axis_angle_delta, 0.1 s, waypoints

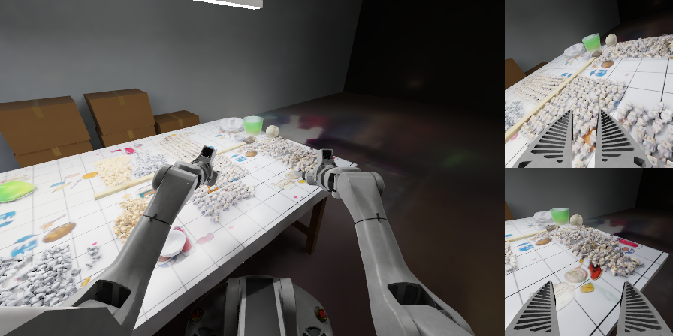R 506 -221 93, 88 2 -47, 1 -100 -2, 119. L 490 193 113, 88 -2 -47, -18 -93 -31, 43. Base. Camera -240 25 558, 86 0 -51, 0 -100 0

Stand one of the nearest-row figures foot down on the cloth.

right position: 0.0 0.0 0.0
left position: -5.4 -2.4 -2.3; rotation: 0.87 0.19 -0.46 35.7; gripper: 3.2
base: 0.0 0.0 0.0
